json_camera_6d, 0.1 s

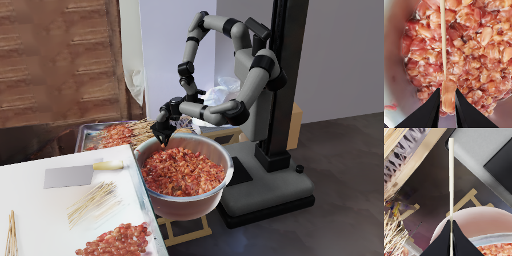R 2 -62 2112, 0 83 56, 87 27 -40, 2. L -126 70 1921, 1 83 56, 86 28 -42, 16. Camera 1601, 0 -83 -56
{"right": {"position": [0.002, -0.062, 2.112], "rotation": [0.488, -0.491, 0.722, 0.873, 0.272, -0.405], "gripper": 0.002}, "left": {"position": [-0.126, 0.070, 1.921], "rotation": [0.506, -0.487, 0.712, 0.862, 0.280, -0.422], "gripper": 0.016}}

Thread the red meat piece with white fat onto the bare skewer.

{"right": {"position": [0.002, -0.062, 2.112], "rotation": [0.487, -0.491, 0.722, 0.873, 0.272, -0.404], "gripper": 0.000}, "left": {"position": [-0.123, 0.065, 1.927], "rotation": [0.510, -0.485, 0.711, 0.860, 0.284, -0.423], "gripper": 0.014}}
